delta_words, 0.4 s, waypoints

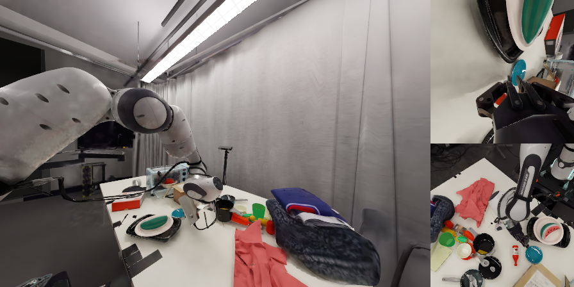R -166 448 709, -54 72 44, -56 -70 45, 21. Camera 480, 0 3 100, 100 -2 0

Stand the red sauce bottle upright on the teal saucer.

R right 28 up 50 near 6 tipnear 7 ccw 8 tipright 6 open 6
